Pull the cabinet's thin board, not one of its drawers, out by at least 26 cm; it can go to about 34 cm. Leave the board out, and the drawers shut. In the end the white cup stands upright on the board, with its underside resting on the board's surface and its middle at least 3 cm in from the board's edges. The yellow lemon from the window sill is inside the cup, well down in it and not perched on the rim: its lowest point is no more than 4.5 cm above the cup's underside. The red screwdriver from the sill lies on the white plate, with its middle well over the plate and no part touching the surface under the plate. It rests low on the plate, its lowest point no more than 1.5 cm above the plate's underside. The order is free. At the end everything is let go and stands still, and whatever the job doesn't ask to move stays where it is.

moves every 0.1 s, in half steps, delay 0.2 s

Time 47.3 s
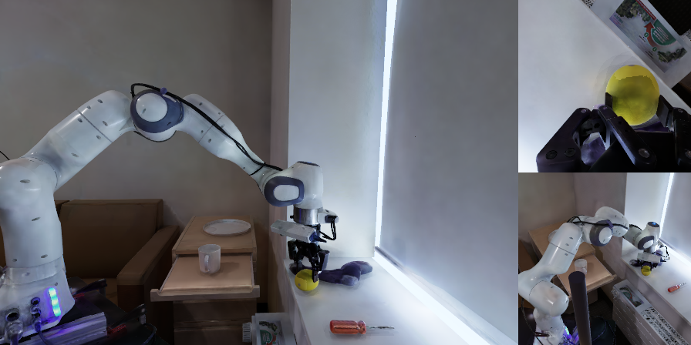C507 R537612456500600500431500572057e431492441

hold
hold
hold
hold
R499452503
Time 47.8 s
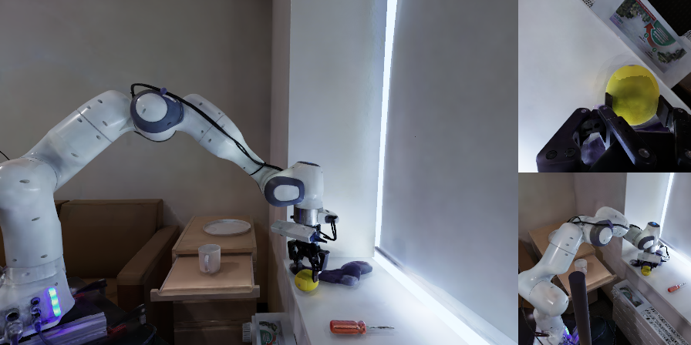C507 R537612456499600500430499572057e431492441

R497406504
R474376523
R450358538
R426392552
R405434556495504498490
R397474553492504498490
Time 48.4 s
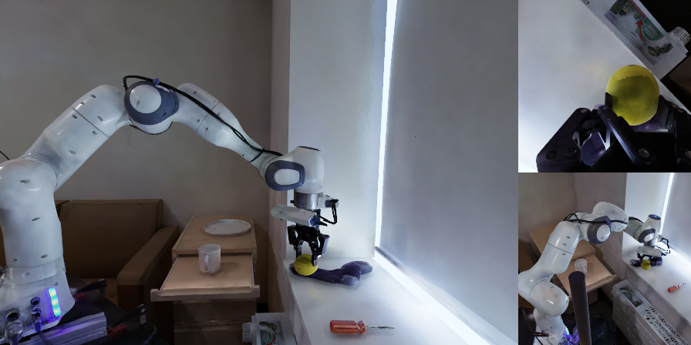C507 R536598460499600503430497571057e427486440

R419494530490504499490
R426500524490504494490
R429498525490504494490
R426494531492504493490
R437488523492504493490
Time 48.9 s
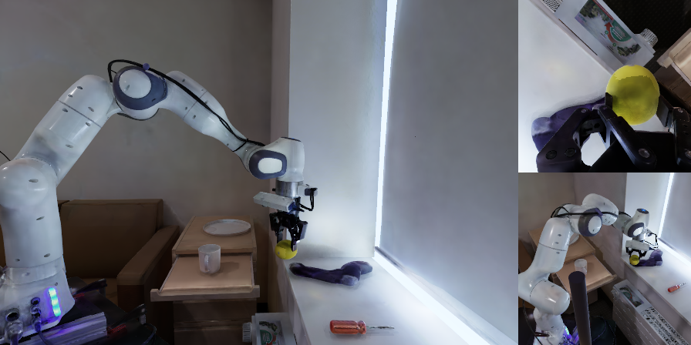C507 R521595473496600504430495571057e419477443

R434486529493504492490
R430486531493504492490
R422488537493502492490
R436488528493502492490
R433488532493502492490
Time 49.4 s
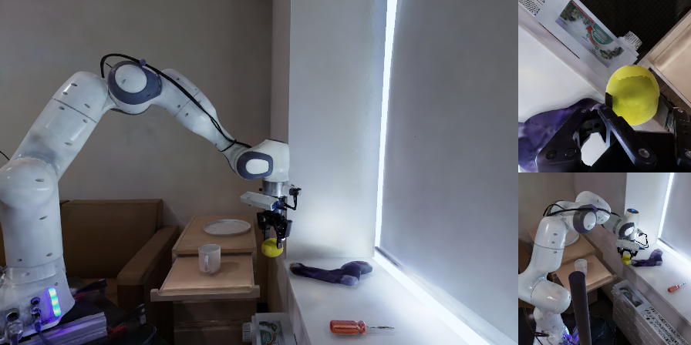C507 R509596482496600503430495571057e413473446

R432488534495502491490
R424488541495504491490
R436488530495502491490
R434488533495502491490
R432488534495502491490
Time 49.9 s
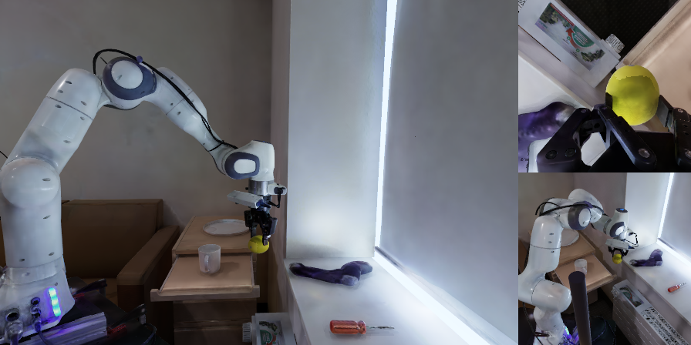C507 R498597491496600502430496571057e408470448

R426490540496502493490
R439488531496502493490
R437488534498502492490
R435488535497502490490
R429490541497504490490
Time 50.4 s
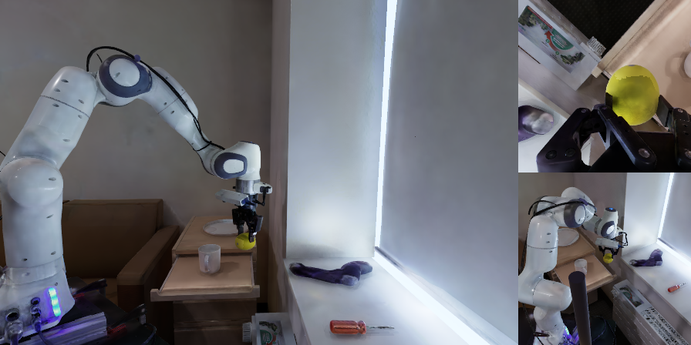C507 R487598500496600501430496571057e403468450

R439488531497502490490
R437488534497502490490
R435488535498502492490
R429490541498502492490
R442490531498502492490
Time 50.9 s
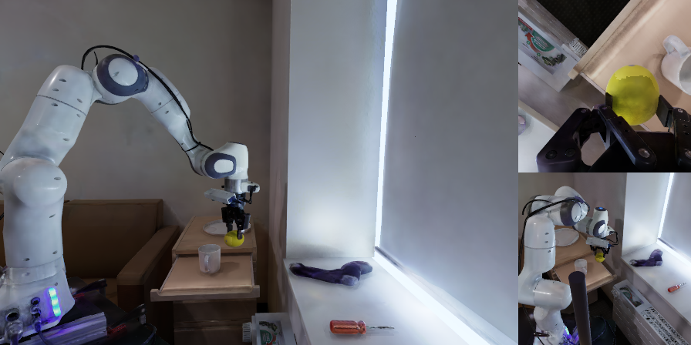C507 R476598509496600501430497571057e398466452

R440490532499502489490
R438490536499502489490
R434490538500502491490
R442488531500502491490
R449488528500502491490
